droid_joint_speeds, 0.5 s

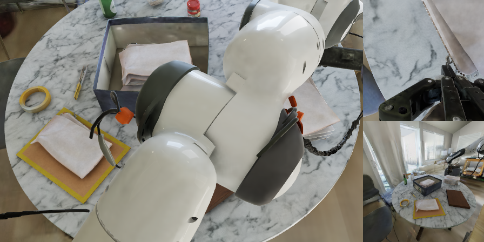R joints -42 54 12 -65 -8 124 -19, 660 -435 98, 10 -2 -100, 22 98 0, 1. Camera -10 -192 869, 55 10 -83, 5 -99 -9

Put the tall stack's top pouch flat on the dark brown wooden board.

[-0.01, -0.13, 0.02, 0.06, 0.02, -0.19, 0.00, 1.00]
